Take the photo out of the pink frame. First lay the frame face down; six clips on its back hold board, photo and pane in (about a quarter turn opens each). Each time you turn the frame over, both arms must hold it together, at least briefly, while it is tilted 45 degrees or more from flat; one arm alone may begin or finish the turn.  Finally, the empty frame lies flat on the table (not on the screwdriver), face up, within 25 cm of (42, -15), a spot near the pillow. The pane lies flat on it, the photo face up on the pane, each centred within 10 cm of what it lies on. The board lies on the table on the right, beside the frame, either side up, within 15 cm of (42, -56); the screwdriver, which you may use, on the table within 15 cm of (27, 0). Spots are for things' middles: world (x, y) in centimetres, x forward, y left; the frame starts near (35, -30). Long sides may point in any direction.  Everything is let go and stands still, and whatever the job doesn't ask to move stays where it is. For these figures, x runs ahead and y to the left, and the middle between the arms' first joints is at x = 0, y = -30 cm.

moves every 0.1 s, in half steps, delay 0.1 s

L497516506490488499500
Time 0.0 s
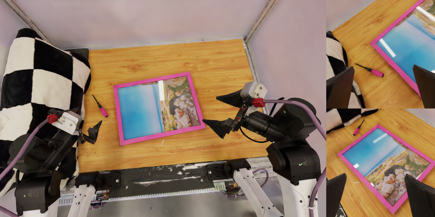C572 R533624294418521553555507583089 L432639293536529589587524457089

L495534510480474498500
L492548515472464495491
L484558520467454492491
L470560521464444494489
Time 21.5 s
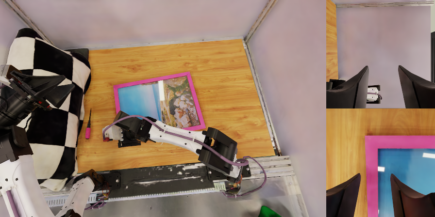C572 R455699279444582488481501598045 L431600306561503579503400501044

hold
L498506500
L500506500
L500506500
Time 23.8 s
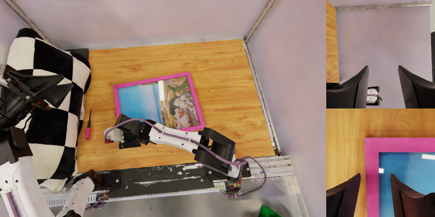C572 R455705278442581489481500598045 L431600306560502580504400500044

R509526489498500496493
R509520489498500496493
R509516489498500496494
R511516487
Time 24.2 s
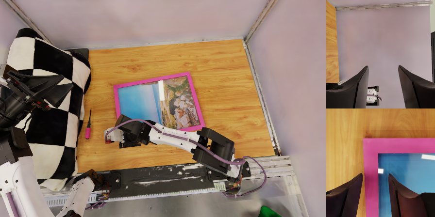C572 R454706279442581489481499598038 L431600306560502580504400500044

R511516489
R511516489
R511516489496500496494
R513516489497500494494
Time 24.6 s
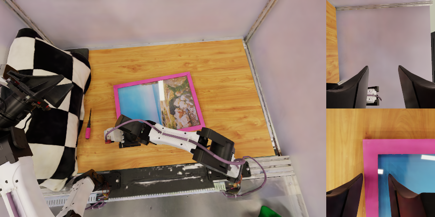C572 R454706279441580490481499598036 L431600306560502580503400500044

R513516487497500494495
R515516488497500494500
R515516490497500494500
R515516490497500494500
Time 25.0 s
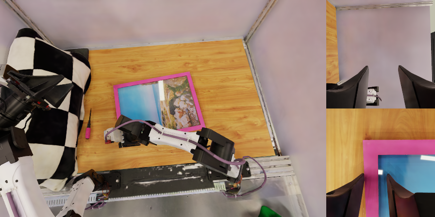C572 R454706279441580490481498598033 L431600306560502580503400500044

R515516490495500491468
R515516490495498493468
R517516494497500492478
R518518498499500492480
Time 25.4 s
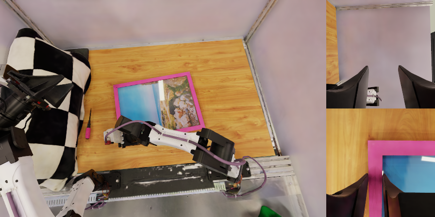C572 R453706278441580489480499598021 L431600306560502580503400500044

R516516498499500492480
R518516498497500492480
R516516498499500492490
R516516498499500492490
R516516498499500492490
R516516498499500492490
R516516498499500492490
R516516498499500492490
R516516498499500492490
R516516498499500492490
R514486497496500498490
R510456499496500504490
R508448499495500506490
R514420497493498513490
R519390496492498521490
R515390495492498523490
R506362503492500533490
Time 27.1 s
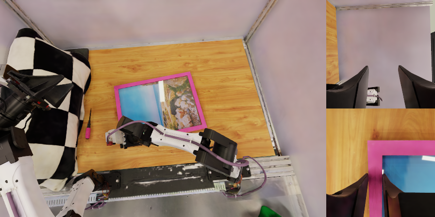C572 R458704275442580485479503598021 L431600306560502580503400500044

R493344509494500542490
R485356512498502542490
R479360512500502540490
R481356512499502544490
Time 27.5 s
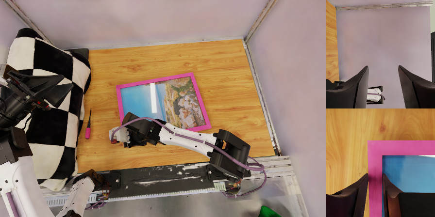C572 R461695275437576482479505598021 L431600306560502580503400500044

R487344511499502548490
R485350512499502546490
R478348514501502548490
R478340514501502550490
